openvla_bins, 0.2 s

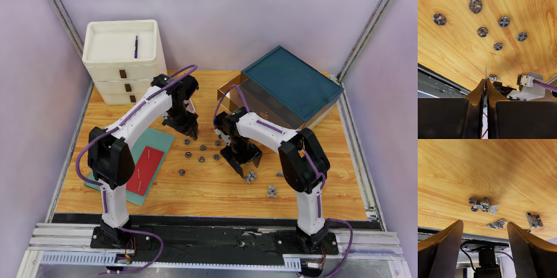R 141 109 981, 15 58 80, 82 -53 22, 61. L -55 -8 936, 11 48 87, 54 -76 35, 0. Camera 957, -1 -51 -86

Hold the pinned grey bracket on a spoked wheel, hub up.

127 127 128 128 128 129 184 129 127 127 128 129 129 0
